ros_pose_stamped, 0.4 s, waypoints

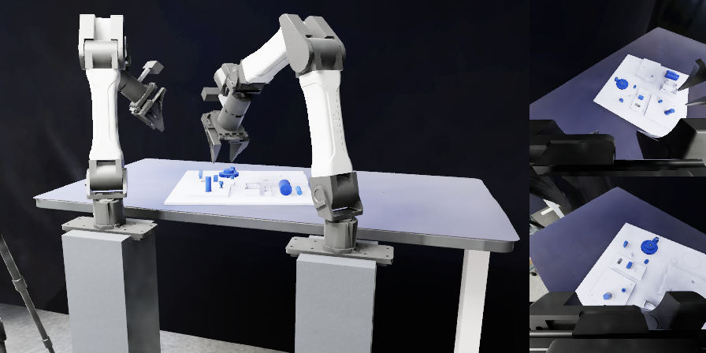R 301 95 105, 43 49 -76, 73 -69 -3, 50. L 388 334 171, 53 -55 -65, -71 -70 2, 73. Camera -881 -338 343, 94 25 -22, 26 -97 0
right_pose: {position: {x: 0.3014, y: 0.0949, z: 0.1054}, orientation: {x: -0.863, y: -0.365, z: -0.315, w: 0.152}}
right_gripper: {position: 0.0503}
left_pose: {position: {x: 0.3881, y: 0.3338, z: 0.1712}, orientation: {x: 0.838, y: -0.348, z: 0.384, w: 0.170}}
left_gripper: {position: 0.0729}

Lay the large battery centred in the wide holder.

right_pose: {position: {x: 0.3363, y: -0.0310, z: 0.1031}, orientation: {x: -0.967, y: -0.194, z: -0.157, w: 0.047}}
right_gripper: {position: 0.0511}
left_gripper: {position: 0.0739}
